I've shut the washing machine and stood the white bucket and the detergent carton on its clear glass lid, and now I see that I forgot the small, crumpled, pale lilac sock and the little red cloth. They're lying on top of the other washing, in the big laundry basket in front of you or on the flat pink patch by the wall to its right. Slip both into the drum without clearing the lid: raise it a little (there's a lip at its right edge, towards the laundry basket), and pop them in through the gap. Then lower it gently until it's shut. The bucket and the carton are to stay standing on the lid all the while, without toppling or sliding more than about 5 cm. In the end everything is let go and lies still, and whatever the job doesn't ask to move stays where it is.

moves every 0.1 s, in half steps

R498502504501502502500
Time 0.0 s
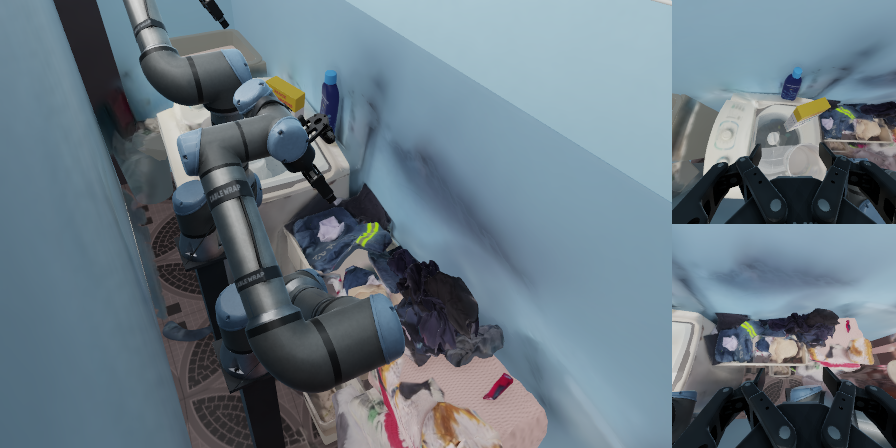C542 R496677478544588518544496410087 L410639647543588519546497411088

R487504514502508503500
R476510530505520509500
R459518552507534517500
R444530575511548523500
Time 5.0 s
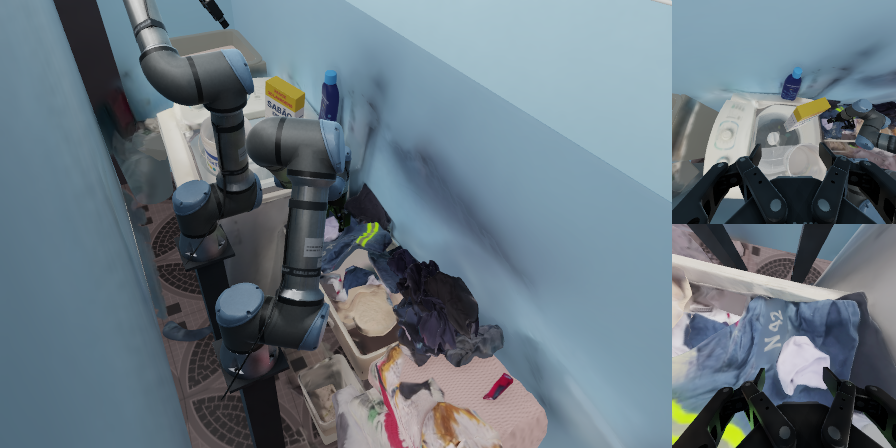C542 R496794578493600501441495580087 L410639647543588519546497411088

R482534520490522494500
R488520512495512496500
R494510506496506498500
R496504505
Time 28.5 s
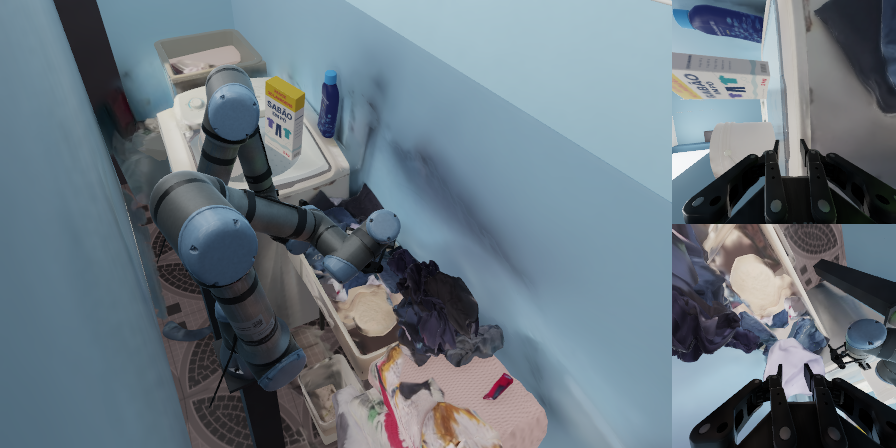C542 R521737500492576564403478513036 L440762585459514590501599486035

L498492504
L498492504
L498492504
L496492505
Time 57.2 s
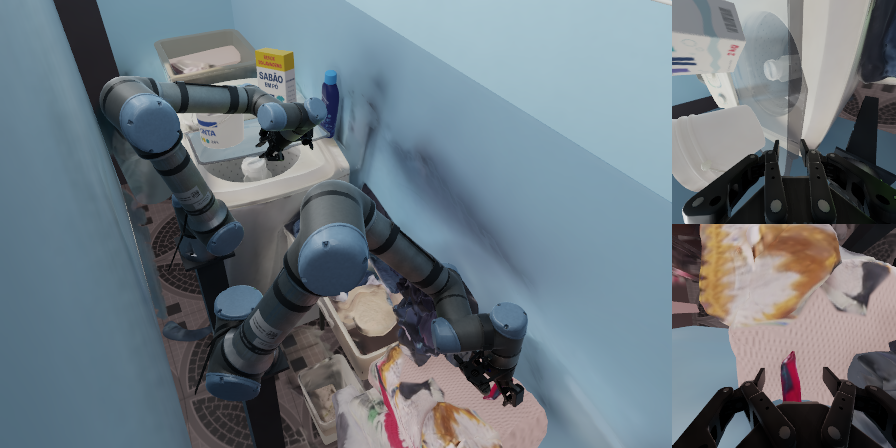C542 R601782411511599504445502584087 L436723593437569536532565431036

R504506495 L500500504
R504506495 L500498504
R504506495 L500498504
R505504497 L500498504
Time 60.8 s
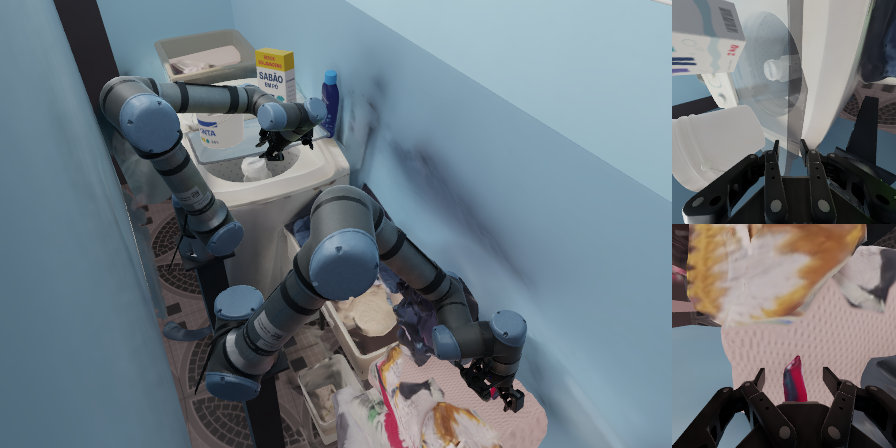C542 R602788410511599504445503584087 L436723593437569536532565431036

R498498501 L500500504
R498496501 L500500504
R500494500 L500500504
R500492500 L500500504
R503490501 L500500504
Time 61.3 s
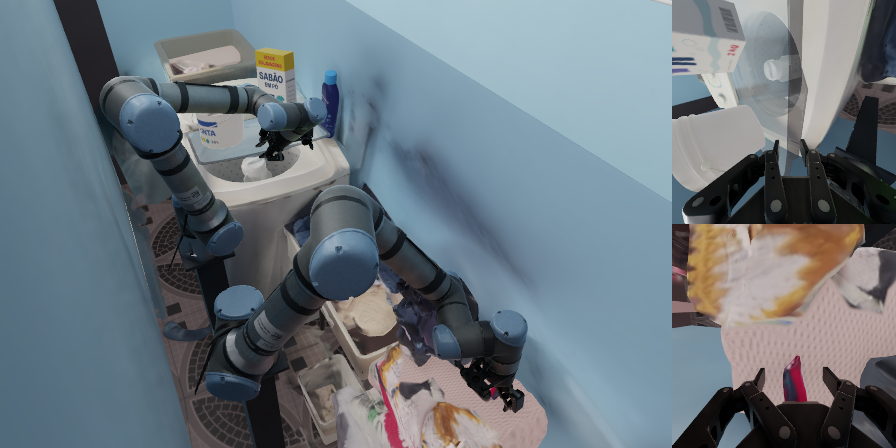C542 R602788410511599504445502584087 L436723593437569536532565431036

R503492501 L500500504
R503492501 L500500504
R503494501 L500500504
R501494502 L500498504
R501496502 L500498504
R501496502 L500500504
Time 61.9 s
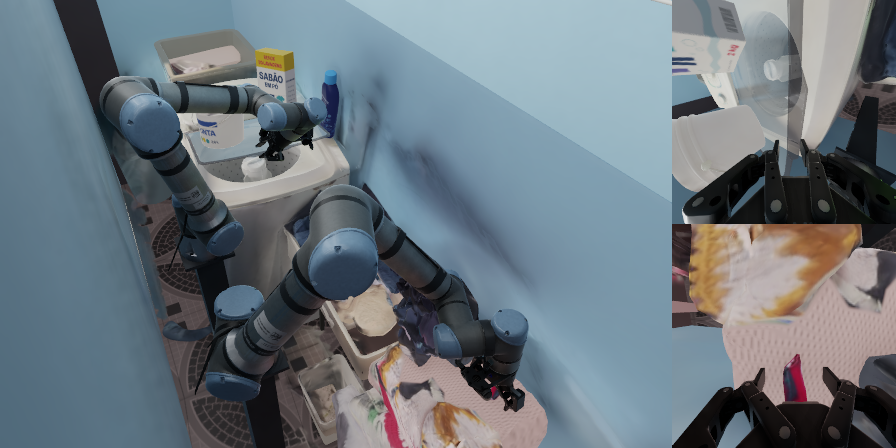C542 R602787410511599504445502584087 L436723593437569536532565431036

L500500504
L500500504
L500500504
L500500504
L500498504
R499500498500500500460 L500500504
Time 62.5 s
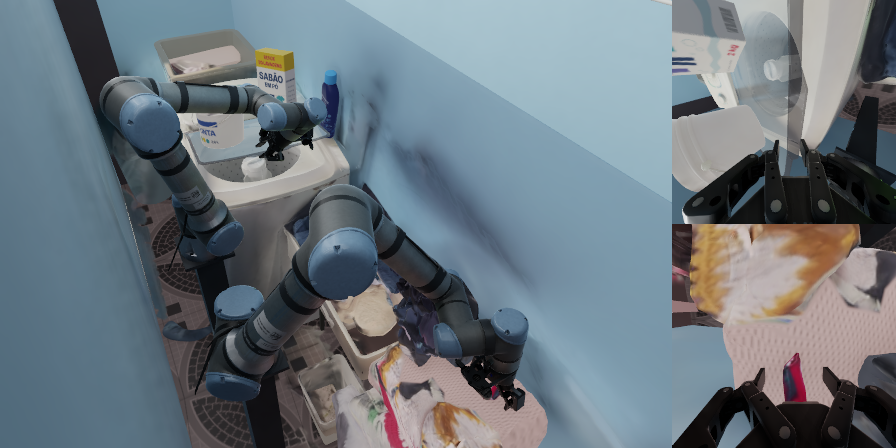C542 R603787411511599504445503584087 L436723593437569536532565431036

R499500498500500500460 L500500504
R499500498500500500460 L500500504
L500500504
R500502500500500500460 L500500504
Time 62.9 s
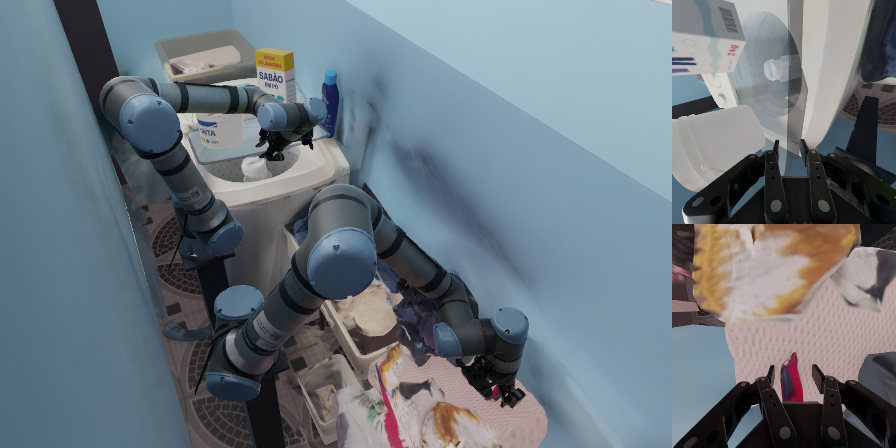C542 R603786410511599504445503584060 L436723593437569536532565431036

R497506499500500500460 L500500504
R497506499500500500460 L500498504
R497506499500500500460 L500500504
R497506499 L500500504
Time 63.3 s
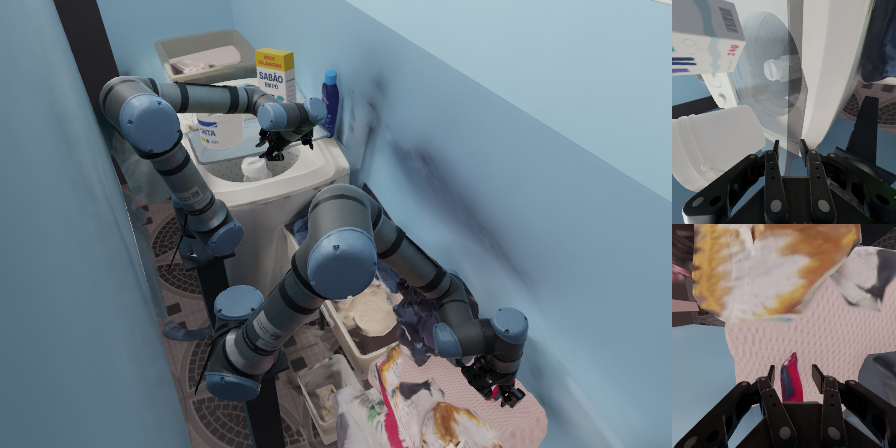C542 R603786410512599504445503584060 L436723593437569536532565431036

R496506500 L500500504
R496506500 L500500504
R496506500 L500500504
R495494499 L500500504
R493484500 L500498504
R489456497 L500498504
R488428495 L500500504
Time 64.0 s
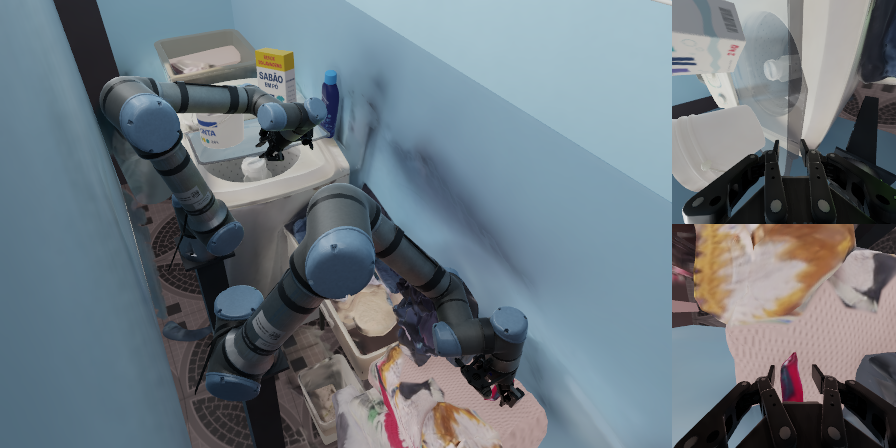C542 R602784410511599504445503584060 L436723593437569536532565431036

R479394496503498501490 L500500504
R469370499504496500490 L500500504
R455350506508492498490 L500500504
R442340511512488497490 L500500504
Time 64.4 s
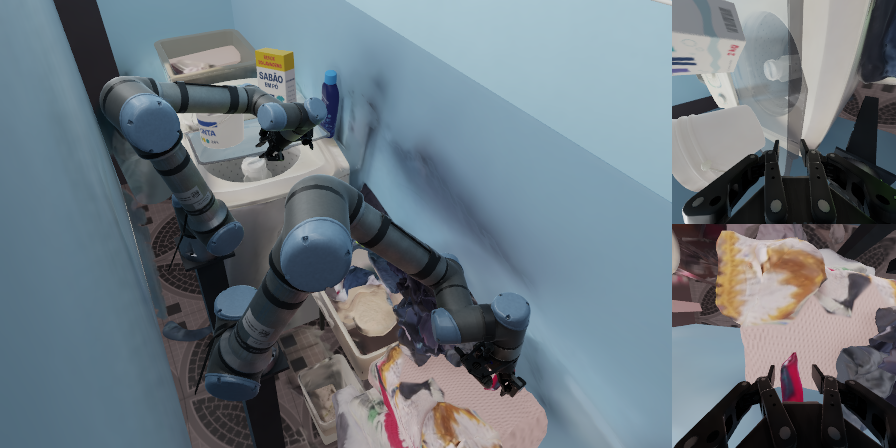C542 R599770410511599506444502583060 L436723593437569536532565431036

R427334517516482495490 L500500504
R439374515512486497490 L500500504
R434372518514484496490 L500500504
R430372527517482497490 L500500504
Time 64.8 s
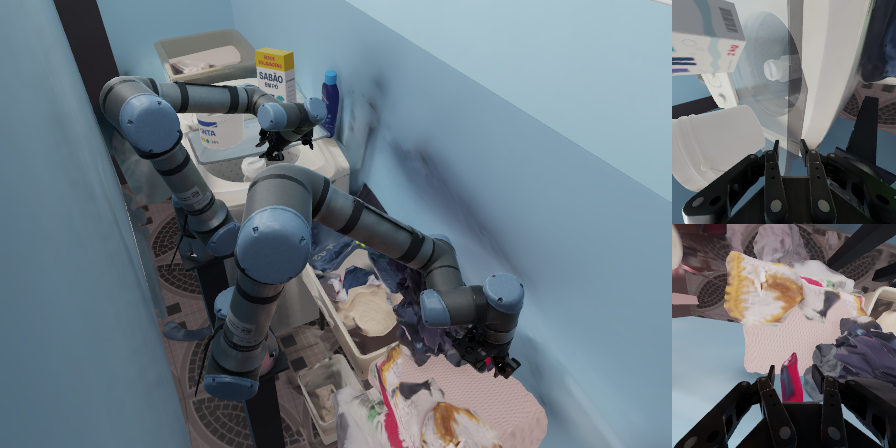C542 R591753412512599512439498579060 L436723593437569536532565431036

R421362535519480496490 L500498504
R414358555520478495490 L500498504
R410360571520478495490 L500500504
R408368593520478495490 L500500504
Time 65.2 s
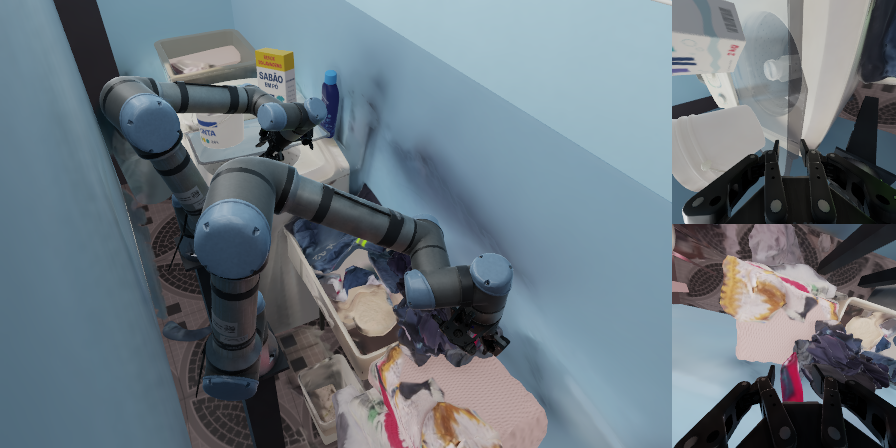C542 R581736418512597521432493573060 L436723593437569536532565431036

R430402578517482497490 L500500504
R430408590517482497490 L500500504
R429412600517482497490 L500500504
R421404614519480496490 L500500504
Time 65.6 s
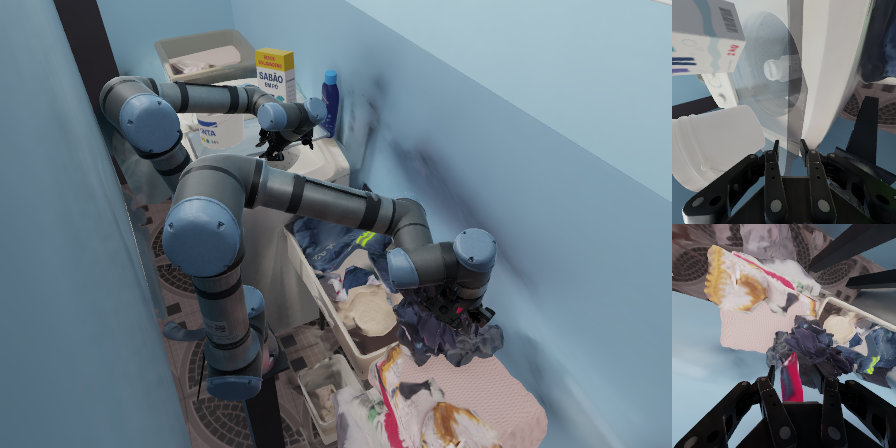C542 R573724429512595529426488567060 L436723593437569536532565431036

R414398627520478495490 L500500504
R433420599517482497490 L500500504
R430418601517482497490 L500500504
R429416604517482497490 L500498504
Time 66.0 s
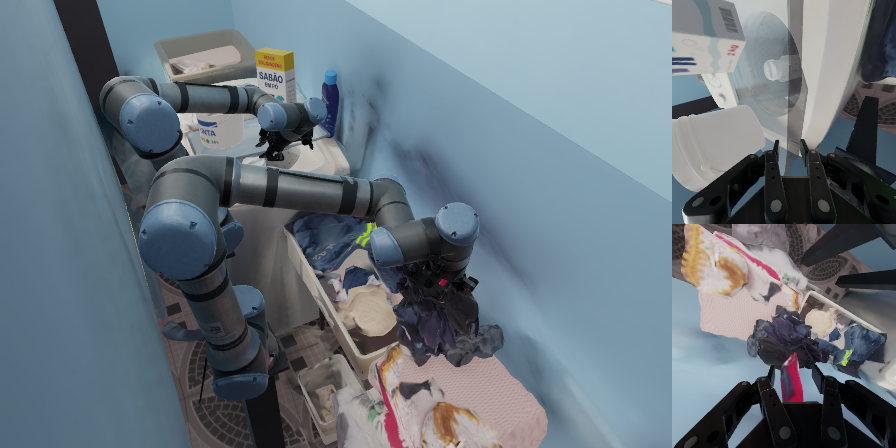C542 R564713442510592537421485560060 L436723593437569536532565431036

R422406615519480496490 L500498504
R414398627520478495490 L500498504
R433420599515484498490 L500500504
R431418603517482497490 L500500504
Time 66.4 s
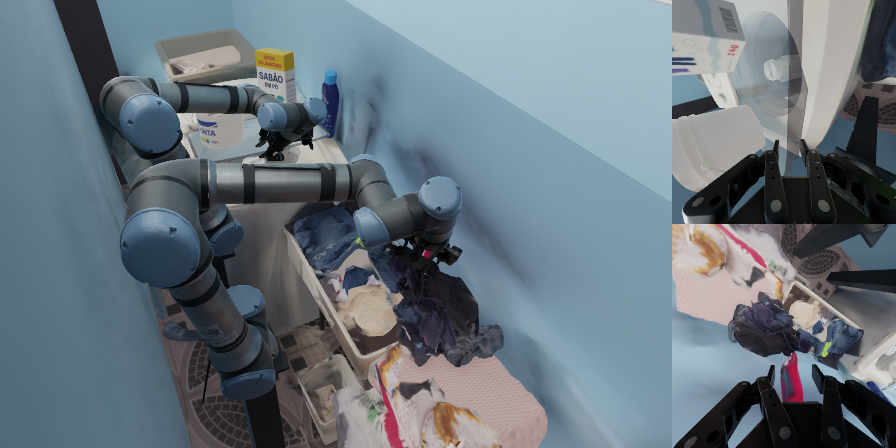C542 R555702456508589545416482552060 L436723593437569536532565431036

R427414605517482497490 L500500504
R423404617519480496490 L500500504
R423402617519480496490 L500500504
R423406614519480496490 L500500504
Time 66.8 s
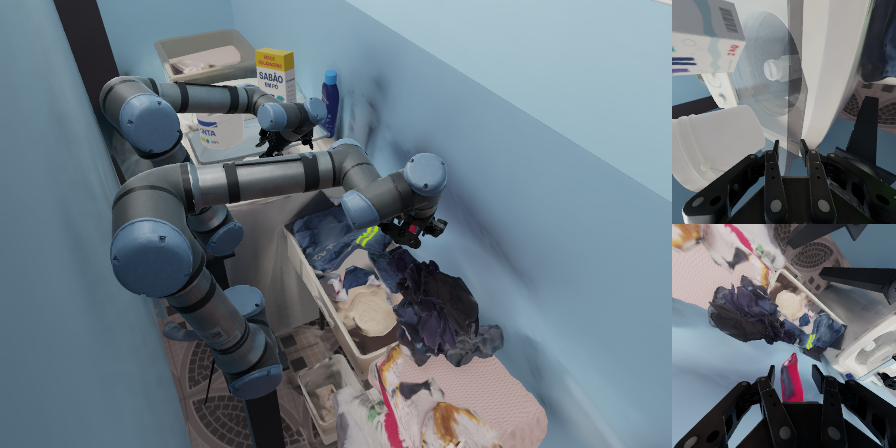C542 R546692469506585552412480544060 L436723593437569536532565431036

R436422593515484498490 L500500504
R448438574512488497490 L500498504
R466458548508492498490 L500500504
R480474530504496500490 L500500504
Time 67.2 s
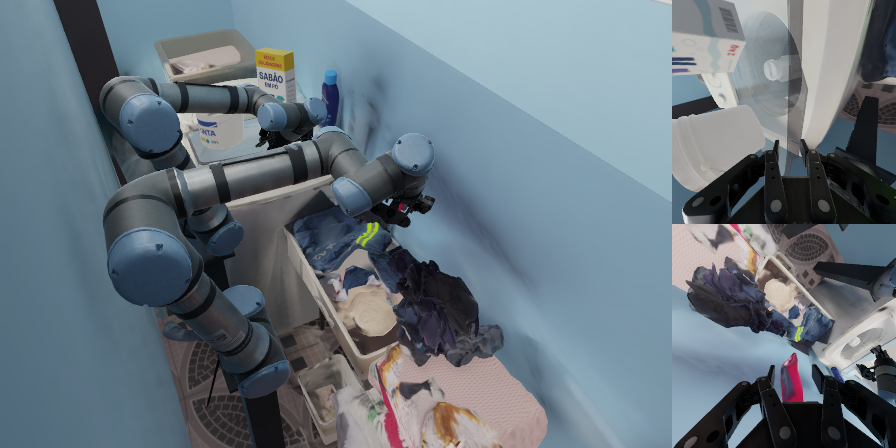C542 R539684478504583556410478538060 L436723593437569536532565431036

R489484516 L500500504
R496492509 L500500504
R498496504 L500500504
R499496503 L500500504
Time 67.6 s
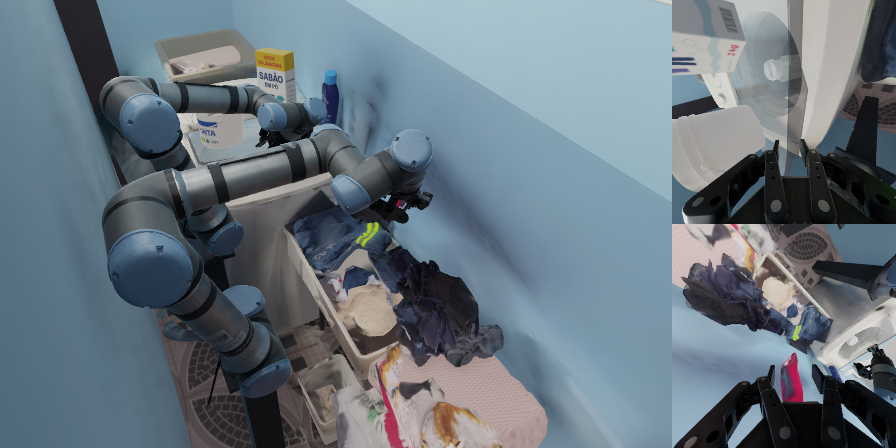C542 R538683480503582557410478537060 L436723593437569536532565431036

L500500504
L500500504
L500498504
L500500504
L500500504
L500500504
R502502503 L500500504
R508506514502498499490 L500498504
R515510530502496496490 L500500504
R526516552506492494490 L500500504
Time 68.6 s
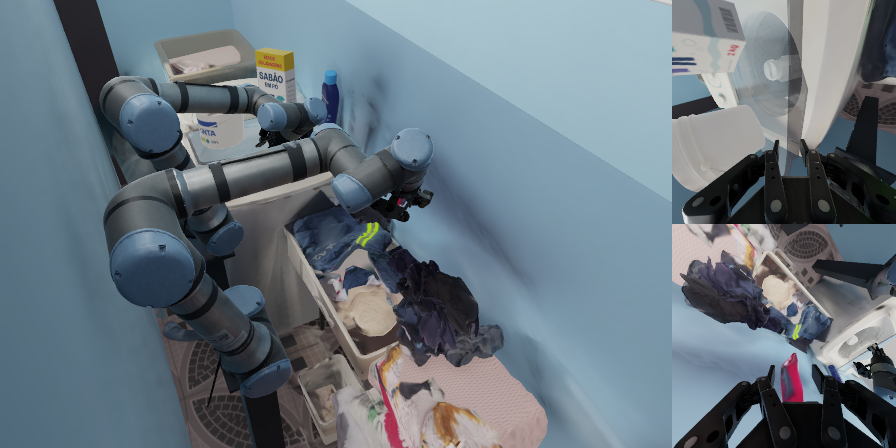C542 R539683481503582557409478536060 L436723593437569536532565431036

R533524576508490493490 L500500504
R539532598511488491490 L500500504
R541540622513484490490 L500500504
R540546643515482489490 L500498504
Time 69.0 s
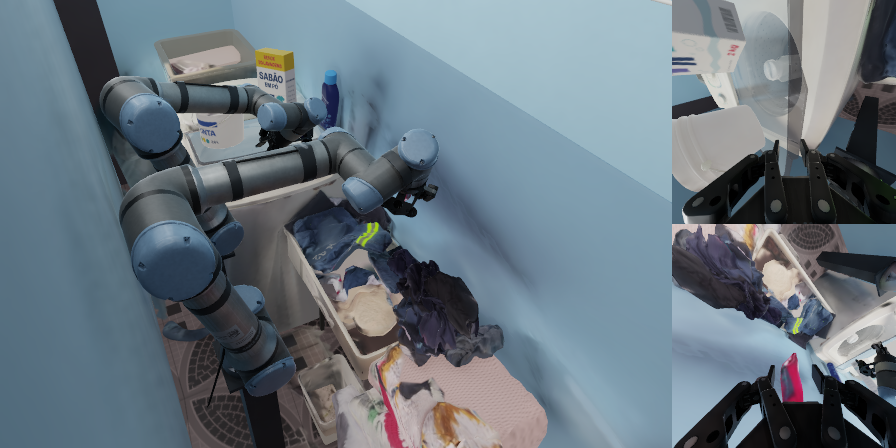C542 R544686492503579561407480531060 L436723593437569536532565431036

R536554664516480488490 L500500504
R528562683521476488490 L500500504
R514568698522474487490 L500500504
R498576710525472488490 L500500504
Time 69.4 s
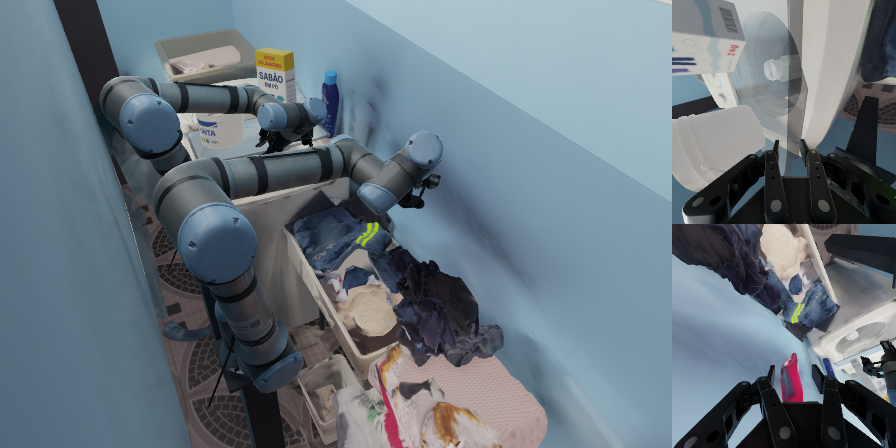C542 R548692513501574567404483520060 L436723593437569536532565431036

R479582718525470488490 L500500504
R458588721528468488490 L500498504
R436592723529468490490 L500500504
R412596718530466492490 L500500504
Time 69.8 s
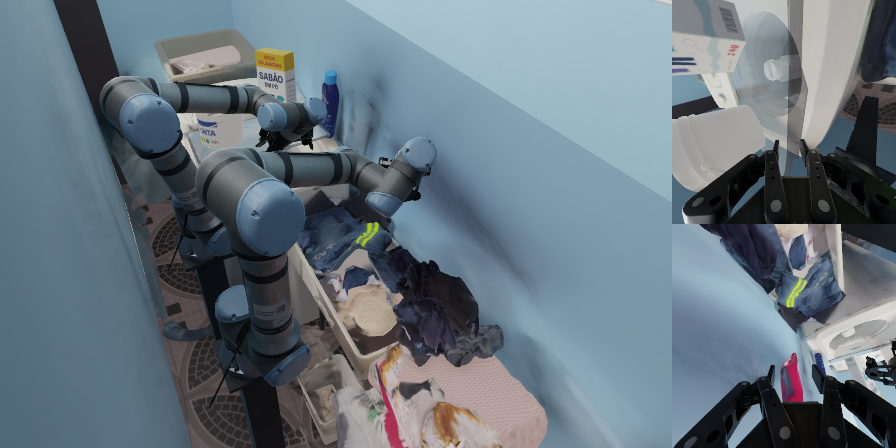C542 R544702540496566575401487506060 L436723593437569536532565431036

R389600711532464491490 L500500504
R366602699531464493490 L500500504
R348602684532462495490 L500500504
R331602666532462495490 L500500504
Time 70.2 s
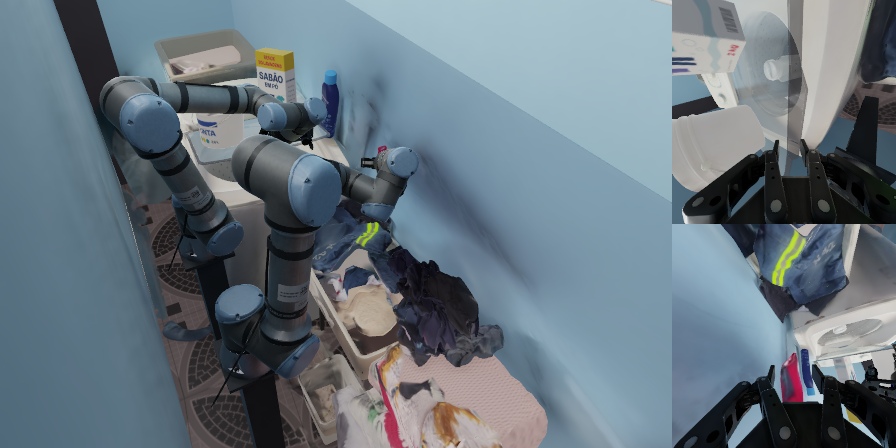C542 R530714565486556582401490490060 L436723593437569536532565431036

R316600645533462497490 L500498504
R308598624531462498490 L500500504
R302594602530462499490 L500500504
R301588579529464502490 L500500504
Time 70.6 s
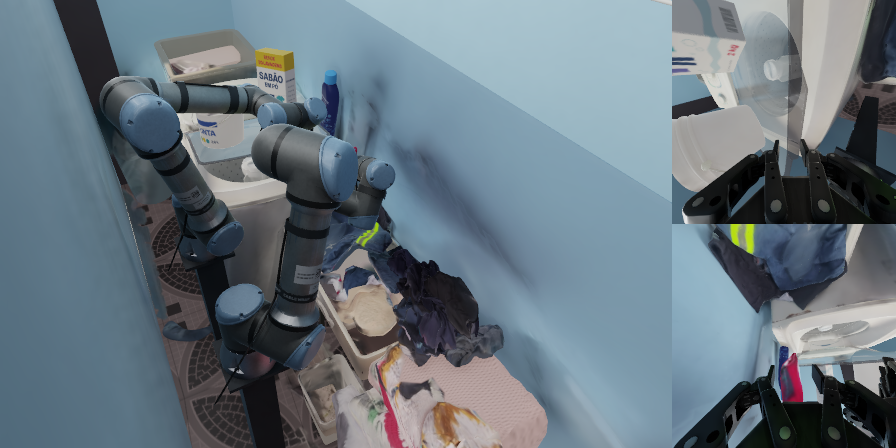C542 R508725581473545585404494473060 L436723593437569536532565431036

R303584560527464503490 L500500504
R308578540525466504490 L500500504
R320572524524468502490 L500500504
R332564510523472503490 L500500504
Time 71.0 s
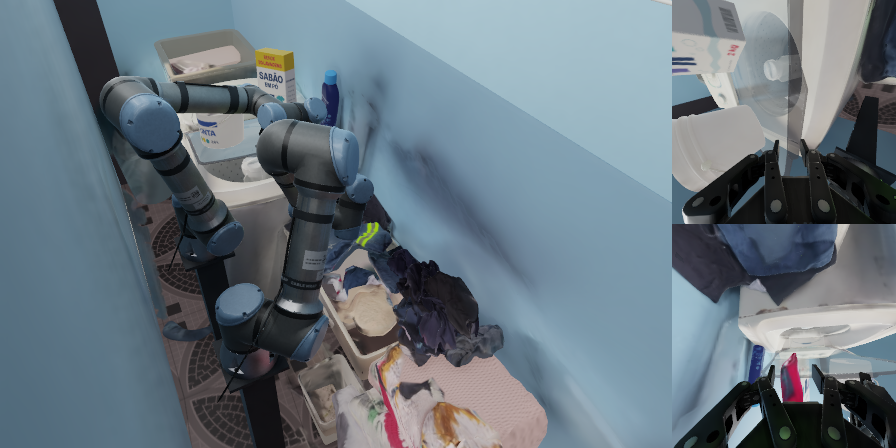C542 R485735587461535585409497459060 L436723593437569536532565431036

R349556500520474502490 L500500504
R369548493515478503490 L500498504
R389540489513480502490 L500498504
R412532489511484503490 L500500504
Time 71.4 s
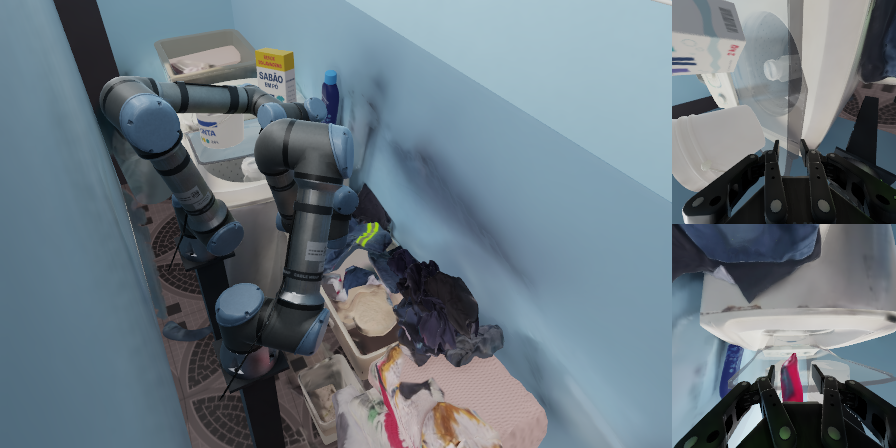C542 R468740587452529583413499450060 L436723593437569536532565431036

R437524491508488502490 L500500504
R459516494505492501490 L500500504
R476510495 L500500504
R488506495 L500500504
